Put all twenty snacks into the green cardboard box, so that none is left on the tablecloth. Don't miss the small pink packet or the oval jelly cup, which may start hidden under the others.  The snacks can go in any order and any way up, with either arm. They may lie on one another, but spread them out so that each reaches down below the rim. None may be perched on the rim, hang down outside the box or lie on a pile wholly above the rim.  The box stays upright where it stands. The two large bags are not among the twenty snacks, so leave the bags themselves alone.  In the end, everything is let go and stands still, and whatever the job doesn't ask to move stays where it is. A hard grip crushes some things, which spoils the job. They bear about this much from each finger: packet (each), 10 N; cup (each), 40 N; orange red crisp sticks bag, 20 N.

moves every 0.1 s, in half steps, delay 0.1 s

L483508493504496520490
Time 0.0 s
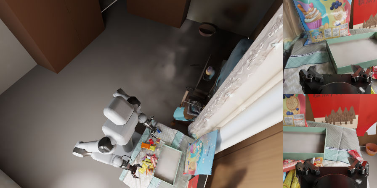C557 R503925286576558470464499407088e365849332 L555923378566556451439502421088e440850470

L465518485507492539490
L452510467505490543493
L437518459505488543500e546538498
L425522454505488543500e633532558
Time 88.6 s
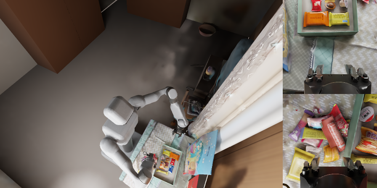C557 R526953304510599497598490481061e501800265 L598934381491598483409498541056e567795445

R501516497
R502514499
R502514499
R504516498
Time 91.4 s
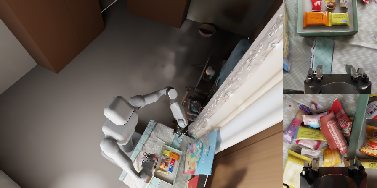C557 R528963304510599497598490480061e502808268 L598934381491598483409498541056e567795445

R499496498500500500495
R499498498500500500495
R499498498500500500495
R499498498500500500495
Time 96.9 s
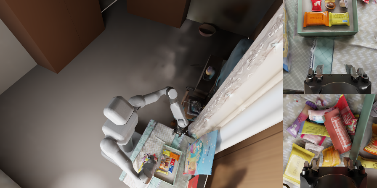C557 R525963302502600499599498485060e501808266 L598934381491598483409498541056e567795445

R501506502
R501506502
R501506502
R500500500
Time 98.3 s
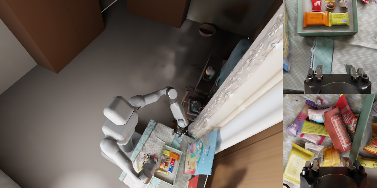C557 R525963301502600499599498485053e501808266 L598934381491598483409498541056e567795445

R500500500500500500495
hold
hold
hold
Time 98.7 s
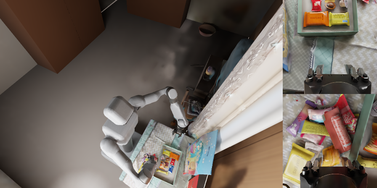C557 R525963301502600499599498485049e501807266 L598934381491598483409498541056e567795445

R500476500
R500452500
R504418498499502498500
R505396502
R538408486500506491500
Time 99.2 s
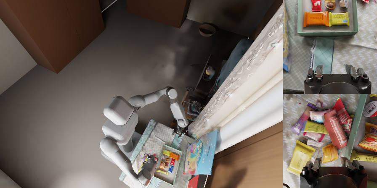C557 R526951300503600498599497485047e499799263 L598934381491598483409498541056e567795445

R569430467498512483500
R547466473499508489500
R515488494
hold
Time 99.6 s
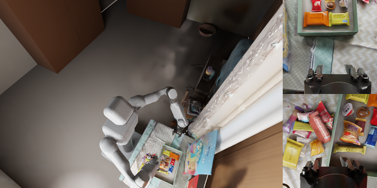C557 R535940296510599497597490480047e495789260 L598934381491598483409498541056e567795445

hold
hold
R497498524502482499510
R496498548504464498510
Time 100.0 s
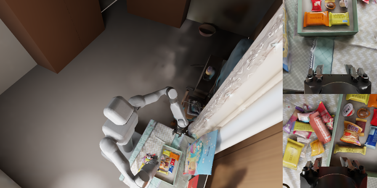C557 R535940297510599498598490482049e496789262 L598934381491598483409498541056e567795445

R489508581503456505507
R487518593500456509500
R492538575498458513500
R495554541493460517500e541556546
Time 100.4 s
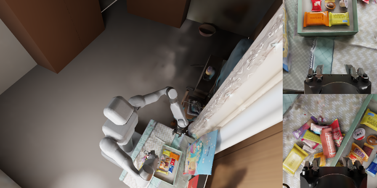C557 R533942312506600502599494513056e504790270 L598934381491598483409498541056e567795445

R502548512494478510500e512562509
R505536509
R501524502
R501518502e486534483
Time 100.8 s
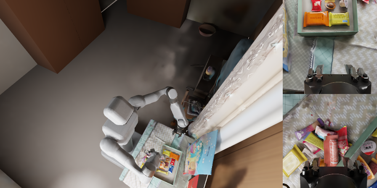C557 R532950315500600499596500526056e508799274 L598934381491598483409498541056e567795445

R503510501e486526483
R500504504
R502500504
hold
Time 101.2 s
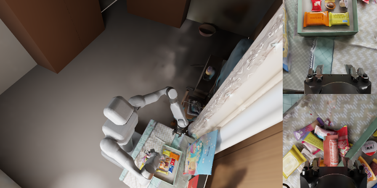C557 R533952315500600499596500526056e507802272 L598934381491598483409498541056e567795445

hold
R501506502500500500495
R501512502500498500495
R501510502
R498510501e484526483
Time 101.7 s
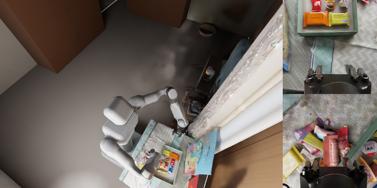C557 R533953316500600499596500527053e506804272 L598934381491598483409498541056e567795445

R500514500e482532480
R499516503
R502514504
R501514502
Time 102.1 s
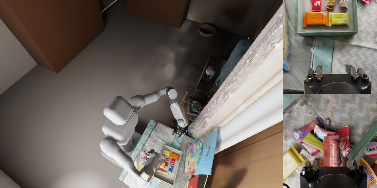C557 R533956315500600499596500527052e504808270 L598934381491598483409498541056e567795445

R501512502e488526491
R501510502e483526486
R500508500
R501508502
